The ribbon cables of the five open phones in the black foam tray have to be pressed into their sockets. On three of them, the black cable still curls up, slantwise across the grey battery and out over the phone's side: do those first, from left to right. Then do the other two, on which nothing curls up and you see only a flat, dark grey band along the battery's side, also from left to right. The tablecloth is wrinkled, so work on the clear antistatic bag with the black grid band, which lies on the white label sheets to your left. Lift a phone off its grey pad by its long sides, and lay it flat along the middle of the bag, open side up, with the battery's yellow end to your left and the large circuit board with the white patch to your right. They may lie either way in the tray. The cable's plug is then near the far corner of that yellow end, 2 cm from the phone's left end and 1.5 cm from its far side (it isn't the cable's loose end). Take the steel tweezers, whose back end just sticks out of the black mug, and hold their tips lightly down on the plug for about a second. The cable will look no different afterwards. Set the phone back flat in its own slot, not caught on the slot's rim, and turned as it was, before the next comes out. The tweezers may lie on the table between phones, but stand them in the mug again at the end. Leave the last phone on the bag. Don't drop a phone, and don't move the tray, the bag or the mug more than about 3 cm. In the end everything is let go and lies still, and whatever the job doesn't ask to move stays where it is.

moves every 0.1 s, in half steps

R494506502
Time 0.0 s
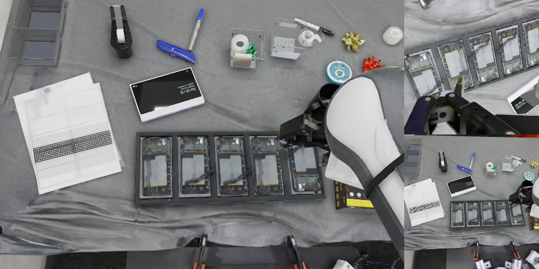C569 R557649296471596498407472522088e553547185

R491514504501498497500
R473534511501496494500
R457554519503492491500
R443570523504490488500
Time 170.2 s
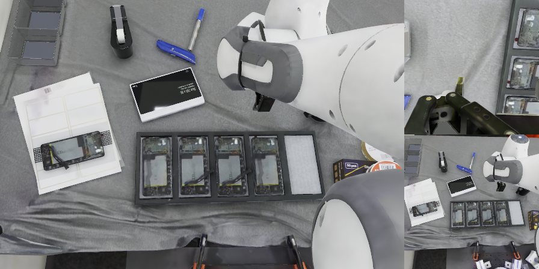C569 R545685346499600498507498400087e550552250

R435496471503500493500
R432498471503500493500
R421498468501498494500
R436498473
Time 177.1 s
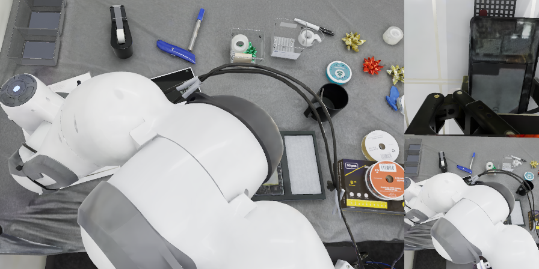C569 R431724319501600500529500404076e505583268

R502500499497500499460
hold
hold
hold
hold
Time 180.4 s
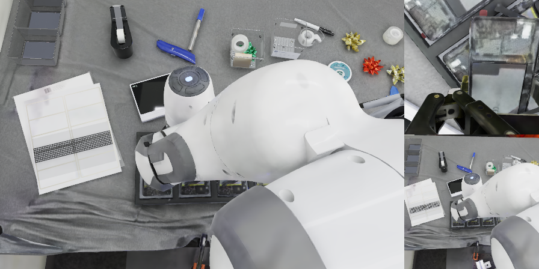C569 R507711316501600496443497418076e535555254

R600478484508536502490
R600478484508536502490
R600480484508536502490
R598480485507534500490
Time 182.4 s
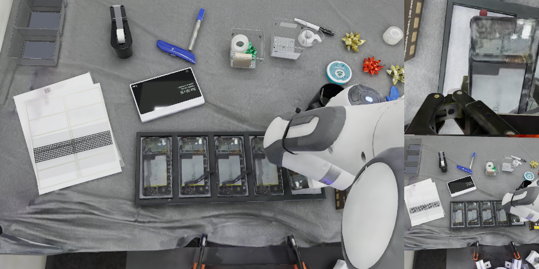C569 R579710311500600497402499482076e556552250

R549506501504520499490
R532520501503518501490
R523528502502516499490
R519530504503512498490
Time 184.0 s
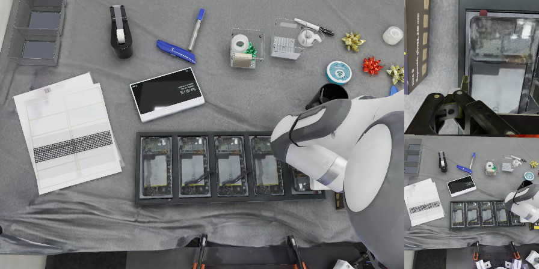C569 R586719311499600499400499496076e560558258

R503498498
R501498494
R501498494
R498498494
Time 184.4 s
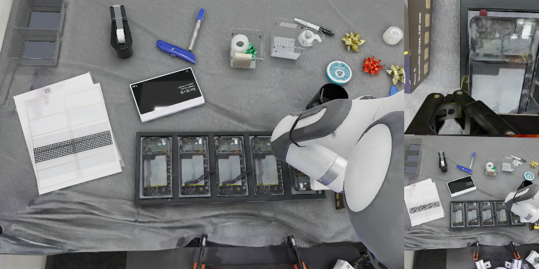C569 R587718311500600499400500496076e560558258

R499498496
R498498497
R497498499
R497496499
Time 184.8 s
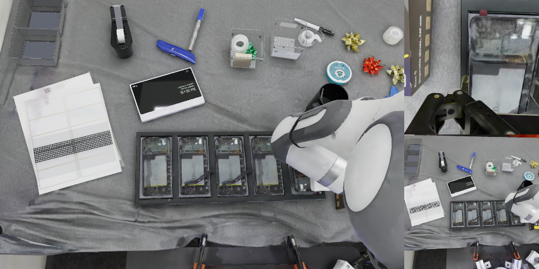C569 R587719311500600499400500496076e560558258

R497496499
hold
hold
hold
hold
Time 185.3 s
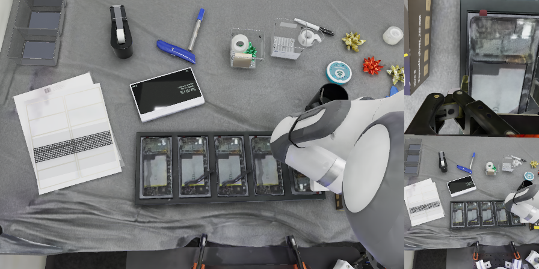C569 R587719311500600499400500495076e560558258

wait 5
R500508500
R498514501
R499514503
R499520503
R501524504
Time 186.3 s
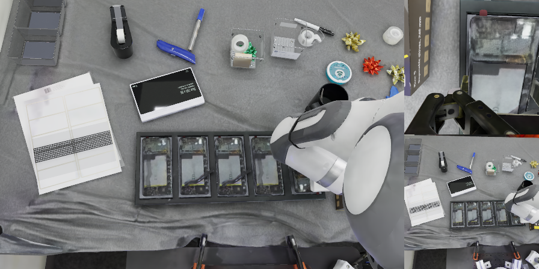C569 R586718311500600499400500496076e560557258

R501528504
R501526504
R502522506
R502518506
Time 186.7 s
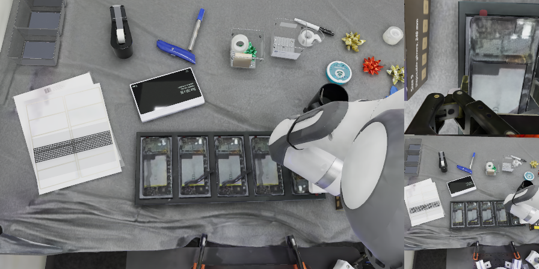C569 R586720310500600499400500496076e560558259

R503514508
R501514509
R501514509
R503514508
R504510507
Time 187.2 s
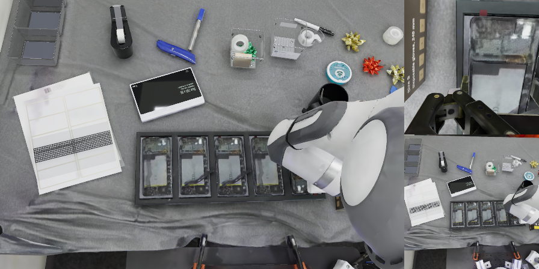C569 R586721310500600499400500496076e561559260

R506508506
R503504505
hold
hold
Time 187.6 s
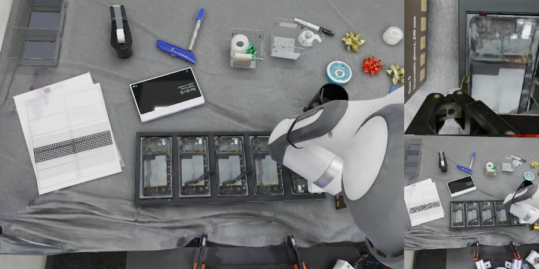C569 R587722311500600499400500496076e561560261

hold
R499498503500500500514
R500498500500500500508
R499498498500500500508
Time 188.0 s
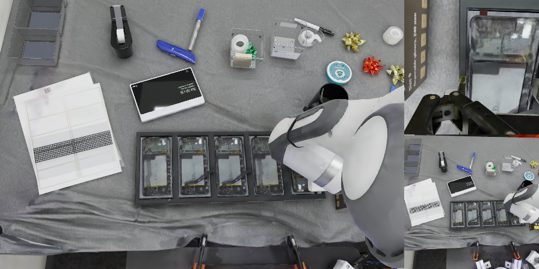C569 R587722312500600499400500496082e561560261

hold
R499494496
R499488496
R492460496
R484434494
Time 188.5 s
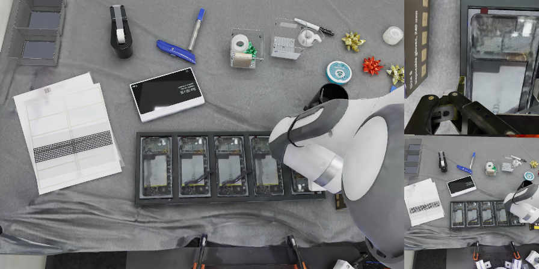C569 R587721312500600500400500496083e561559260

R454434492
R422444485
R398462477
R389476471
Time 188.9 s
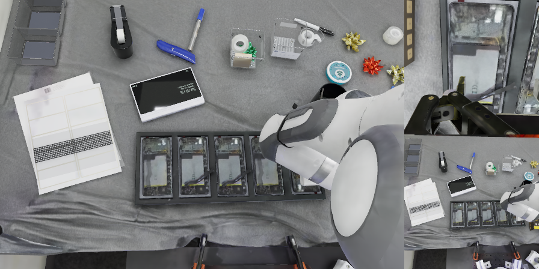C569 R580715314500600502400500495083e557555256

R392484468494502502500
R397488472
R401488475
R401488477
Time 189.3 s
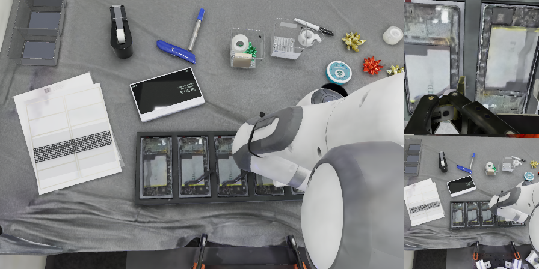C569 R562714313499600500400499494083e550554254

R399488478
R399488478499502498500
R400488480
R402488479
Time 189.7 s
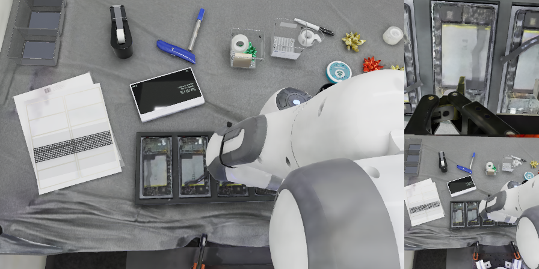C569 R547714312499600499400499493083e544553253

R403488481
R403488481
R403490481
R404490482
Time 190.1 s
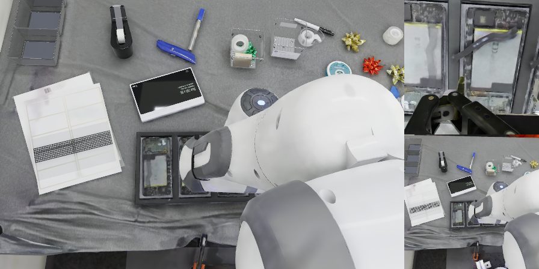C569 R532714311499600499400499493083e538553252

R405490484501502497500
R406490488
R405492491
R406494493
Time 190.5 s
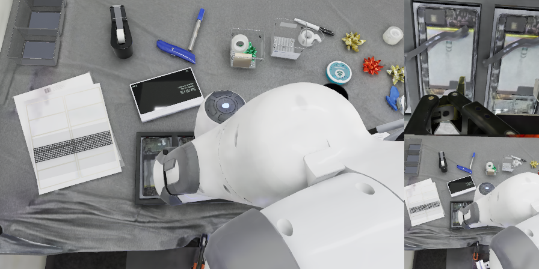C569 R519713310499600500400499493083e533553250

R407496490
R407500490496502498500
R407504490
R407508490495502496500
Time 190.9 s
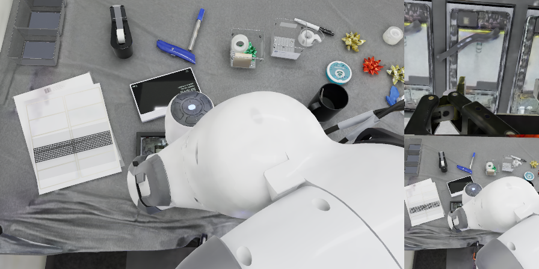C569 R504712310498600501400498492083e528554249

R411510490495502496500
R421512490494502494500
R438512491494502494500
R458522492494504494500
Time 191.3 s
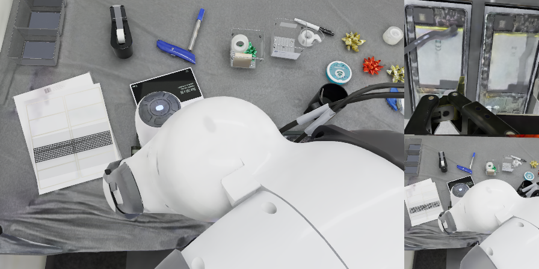C569 R490713309497600501400497491083e522556249

R474528493496504493500
R486534493496504493500
R488532493496504493500
R491526497497502495500
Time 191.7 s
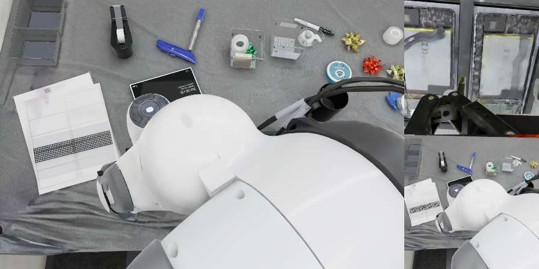C569 R488717309498600500400498492083e519558251

R493522497
R495522496
R498522497
R499524498
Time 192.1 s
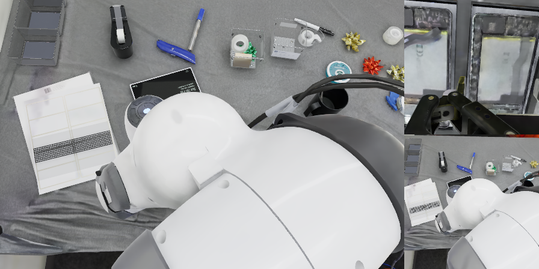C569 R487719308499600499400499491083e518560253

R499520498
R499514498
R497510499
R498506501
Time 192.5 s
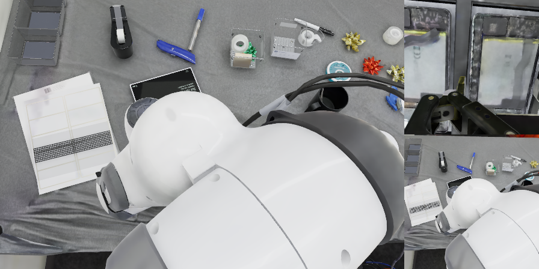C569 R487721308499600499400499491083e517561254

hold
hold
hold
hold
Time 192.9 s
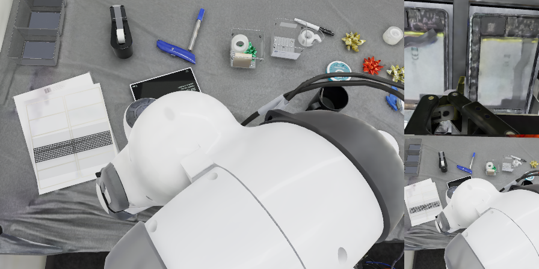C569 R487722308500600499400500493083e517562255

hold
hold
hold
R502498499500500500460
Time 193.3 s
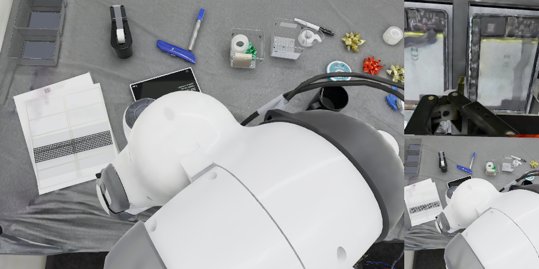C569 R487722308500600499400500493082e517562255

R502498499500500500460
R502498499500500500460
R502498499500500500460
R502498499500500500460
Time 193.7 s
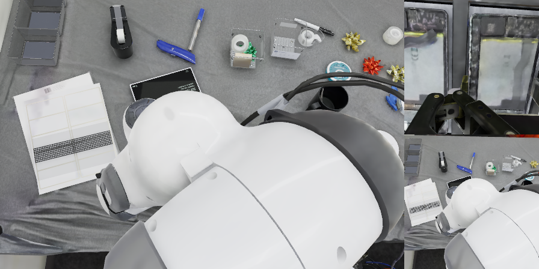C569 R487722308500600499400500493076e517562255

R502498499500500500460
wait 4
R502478499500504500490
R502456499
R496432501500520500490
R489412498499534498490
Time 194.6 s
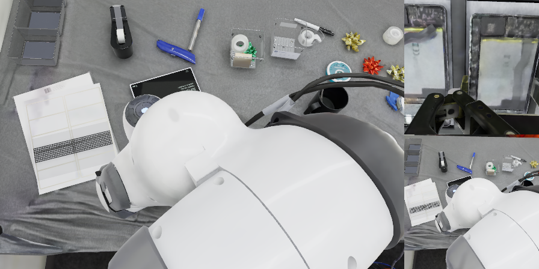C569 R486718310499600500400499499076e517560253

R462420494497544499490
R437436492497550499490
R417460495496550501490
R406480503494550499490
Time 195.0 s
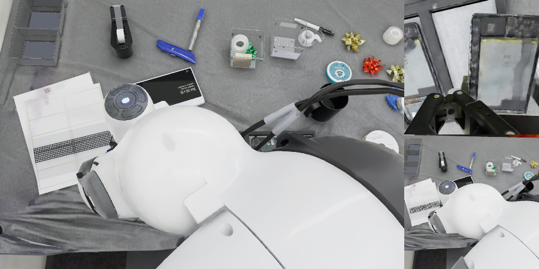C569 R478709311499600502403498523076e517557247

R403492509494552499490
R401500518493552497490
R400506519493552497490
R398508520493552497490
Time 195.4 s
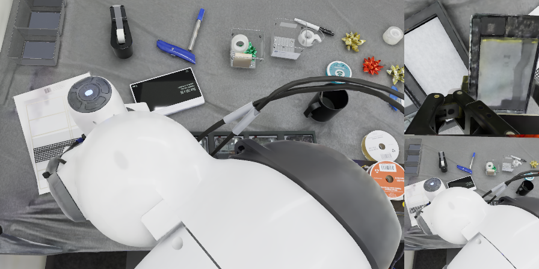C569 R464708313499600501412498547076e511559246

R396510521494552499490
R396508521494552499490
R395508519494550499490
R394506521493550497490
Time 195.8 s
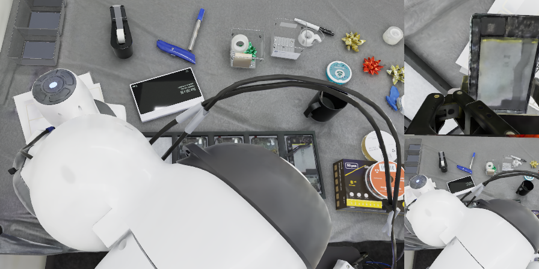C569 R452708316498600502425498566076e504564246

R392506519493552497490
R391506520496552498490
R397518518496554498490
R406530514494552499490
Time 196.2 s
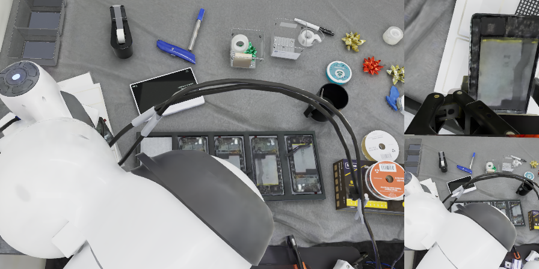C569 R437709319499600502448498585076e496571246

R432528509494540499490
R456538506494530499490
R474540501494524499490
R482540498494522499490
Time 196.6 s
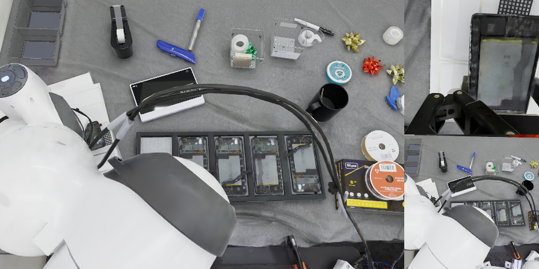C569 R432715320499600502462498593076e491577247

R482536495494520499490
R479528494496516501490
R479518494497512499490
R479514494498506501490
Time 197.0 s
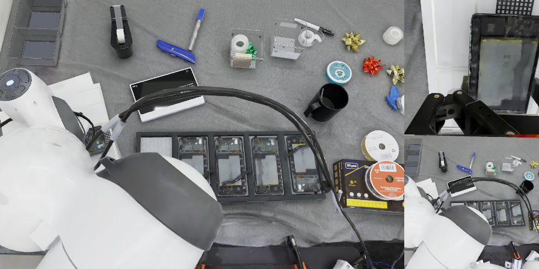C569 R432719320500600501469499595076e489581248

R479514494
R479516494
R481518496
R479514497
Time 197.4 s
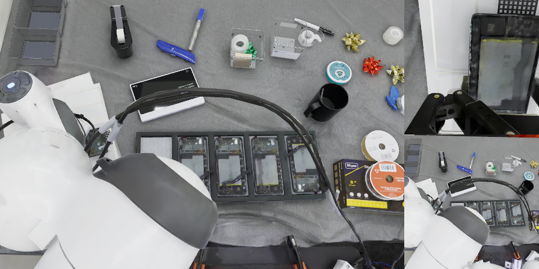C569 R432722320501600501470500595076e488582248

R479510497
R479504497
R478502496
R478500496
